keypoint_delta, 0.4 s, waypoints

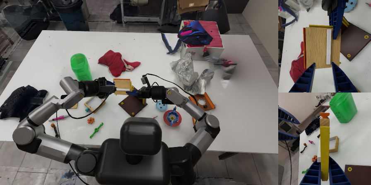R -73 854 566, -95 24 21, 31 58 75, 12. L -164 786 556, 55 67 50, 3 59 -81, 33. Camera 1051, 0 83 55, 100 0 0

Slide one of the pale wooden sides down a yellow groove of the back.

R514503514503509493493489480 L480488513522495471514504487
